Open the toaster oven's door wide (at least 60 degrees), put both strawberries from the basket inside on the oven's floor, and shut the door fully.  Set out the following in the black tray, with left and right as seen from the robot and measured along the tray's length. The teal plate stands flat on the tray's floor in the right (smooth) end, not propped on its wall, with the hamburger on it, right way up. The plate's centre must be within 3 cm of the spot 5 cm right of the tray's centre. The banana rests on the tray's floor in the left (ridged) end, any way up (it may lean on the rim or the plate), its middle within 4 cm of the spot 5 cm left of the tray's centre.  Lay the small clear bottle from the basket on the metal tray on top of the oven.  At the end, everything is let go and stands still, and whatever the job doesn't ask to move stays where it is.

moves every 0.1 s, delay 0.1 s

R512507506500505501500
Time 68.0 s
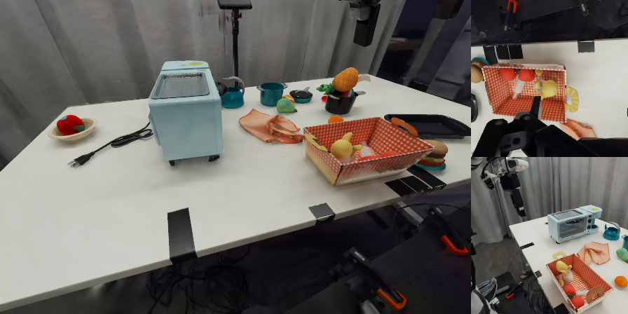C538 R546509313522597513404524485088e610440213

R523514512500511502500
R531518517501515503500
R538521521502517503500
R541521522502518504500
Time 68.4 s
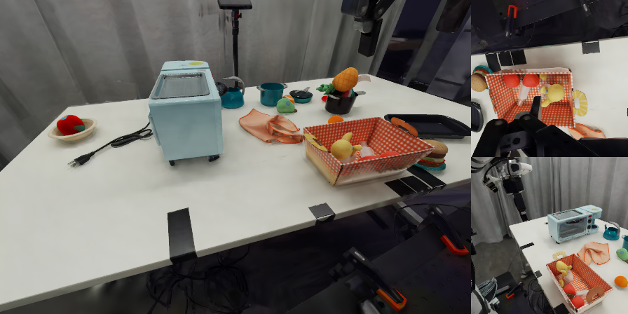C538 R552514316522597509403522495088e609440213

R539519521503517503500
R540519521503518503500
R541519521503519503500
R540519520503518503500
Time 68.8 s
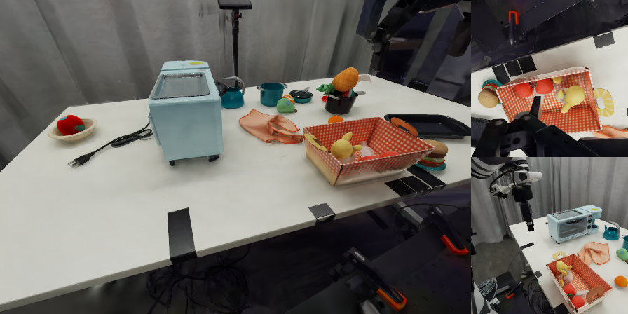C538 R563521322520598506403519512088e607441212

R541519521503518503500
R542520521503518503500
R540519520503518502500
R540520520503518502500
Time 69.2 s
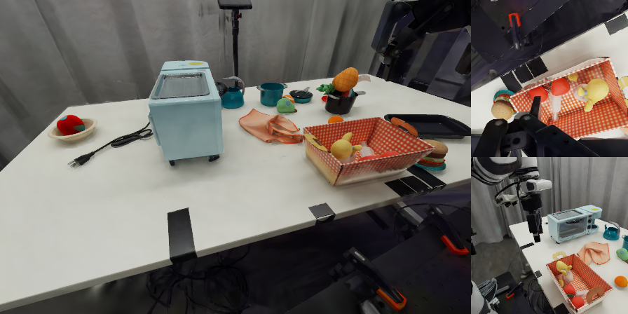C538 R574527327517598504406515529088e604440213

R540521521502518502500
R538521521502518502500
R539522522501518502500
R540522522501518502500
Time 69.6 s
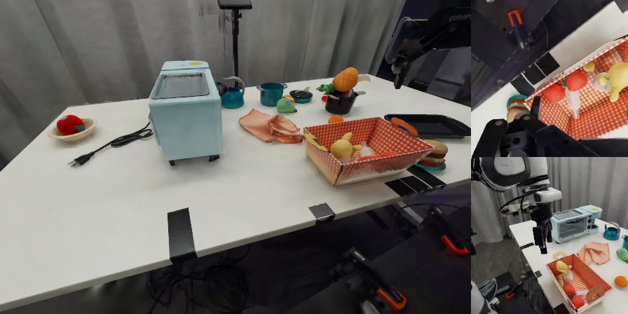C538 R585533333515599503412512545088e600438216

R538521522501518502500
R539522522500518503500
R540523522500518503500
R539522521500518502500
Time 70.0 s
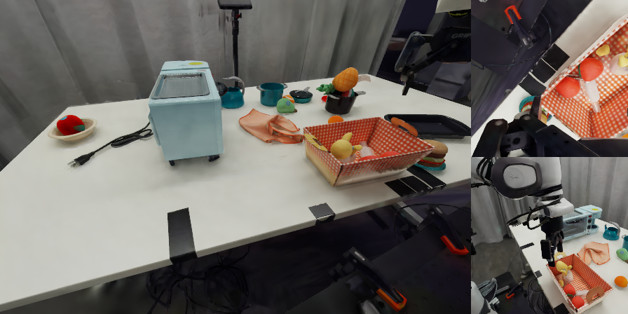C538 R595539338512599502420508560088e596435223

R540523522500518502500
R540523522500518502500
R538522522500518502500
R539521523500518502500
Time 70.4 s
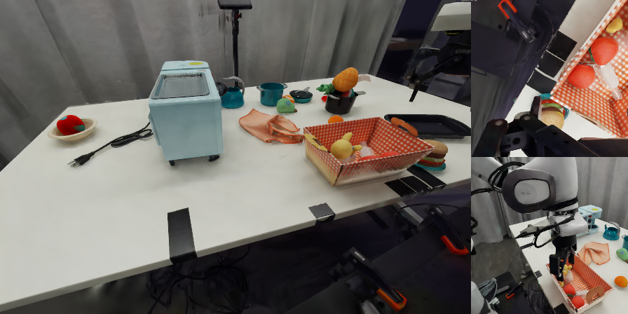C538 R606546343509600501432506573088e595431233

R540521525500518502500
R539520525500518502500
R540521526500519503500
R541523526500519503500
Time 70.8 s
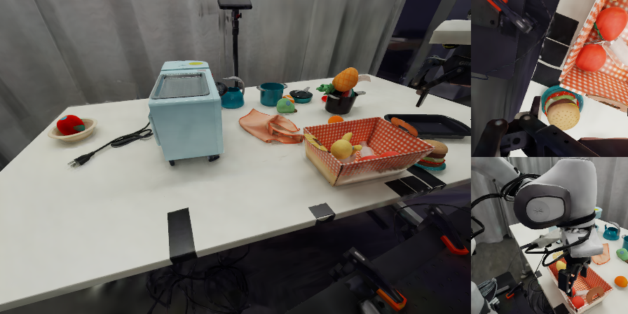C538 R616552349506600501446503584088e597429245

R537521524500517503500
R536522523499519503500
R533521522499520503500
R527518519500517503500
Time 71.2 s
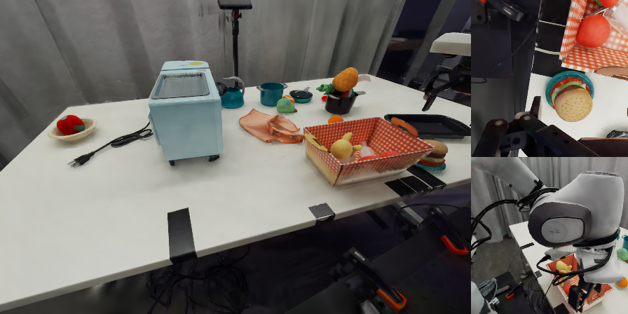C538 R626558354503600500462501592088e600428257

R523518517500513502500
R518517515500510502500
R515515513500507502500
R513513511500506501500
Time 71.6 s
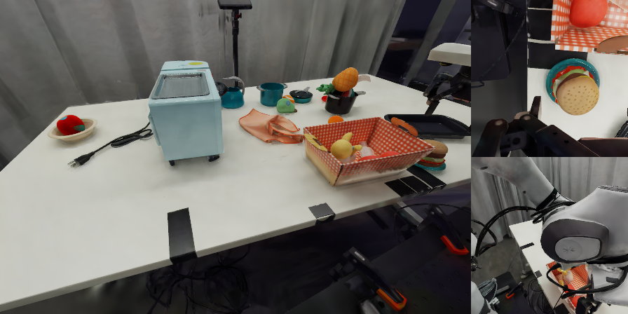C538 R632564357502600499471501596088e603428265

R512510510500505501500
R510509509501505501500
R510507508501504501500
R510507508501504501500
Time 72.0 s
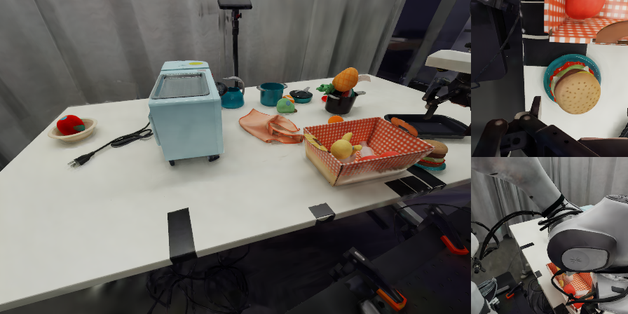C538 R634567358501600500474501596088e605429269

R510507507500504501500
R508505507500504501500
R507503506500503501500
R505501506
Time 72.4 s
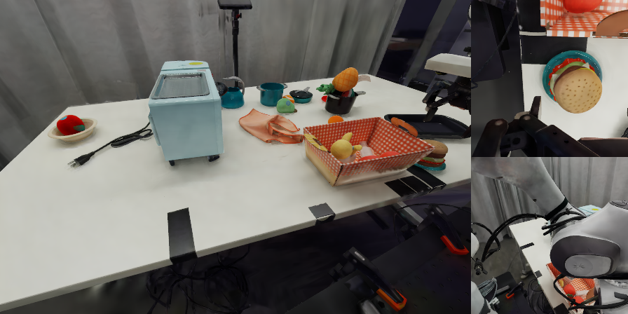C538 R635569359501600499475501597088e606429272

R505500505
R504500504
R504499504
R504500503
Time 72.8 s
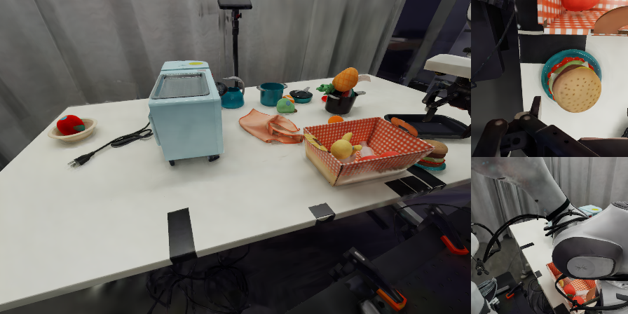C538 R636569360501600499476501597088e607429273

R502500502
hold
hold
hold
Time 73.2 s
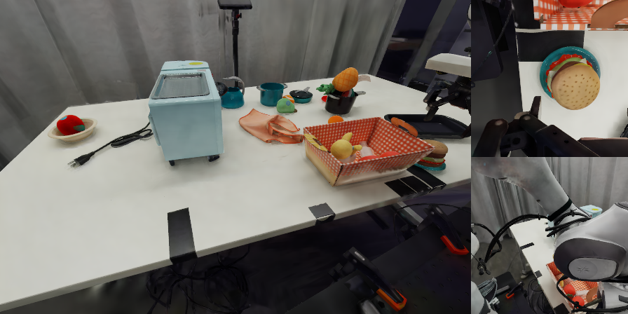C538 R637569360500600500477501597088e607430273

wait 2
R502514500
R503525500
R504533499
R504529498
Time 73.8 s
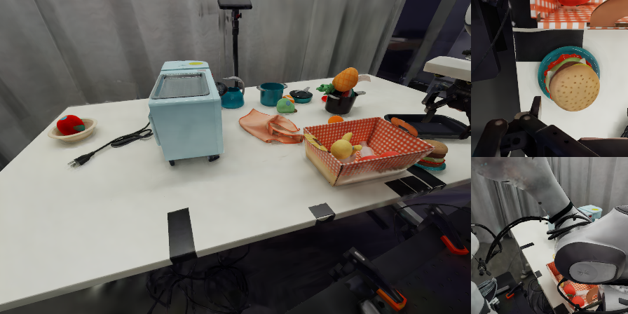C538 R637573361500600500478500597088e608430276

R503526497
R502521498
R502518499
R502516499
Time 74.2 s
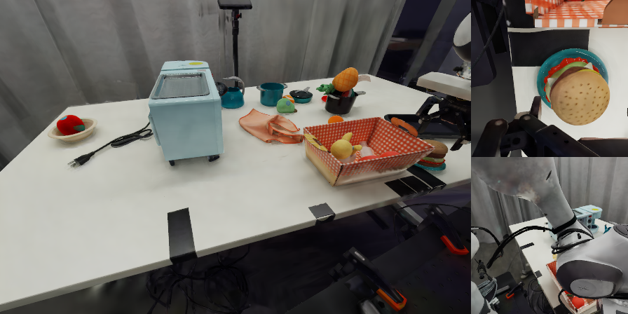C538 R637580361500600500478500598088e611432282

R502514499
R502512499
R502511499
R502510499
